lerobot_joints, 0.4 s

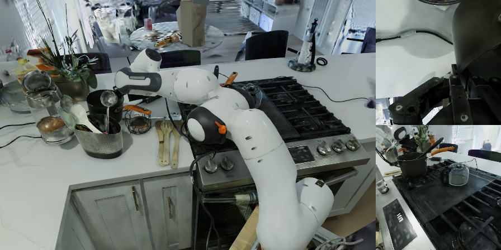R joints -10 44 0 -67 27 149 -16, 895 -143 134, 66 10 -74, 14 96 25, 5. Camera 8 440 758, 49 -61 -63, -78 -62 0
{"j1.pos": -10.5, "j2.pos": 44.0, "j3.pos": -0.5, "j4.pos": -66.8, "j5.pos": 26.5, "j6.pos": 149.4, "j7.pos": -16.1, "grip.pos": 6}

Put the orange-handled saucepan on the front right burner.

{"j1.pos": -13.5, "j2.pos": 45.9, "j3.pos": 1.1, "j4.pos": -61.2, "j5.pos": 27.4, "j6.pos": 148.2, "j7.pos": -18.1, "grip.pos": 0}
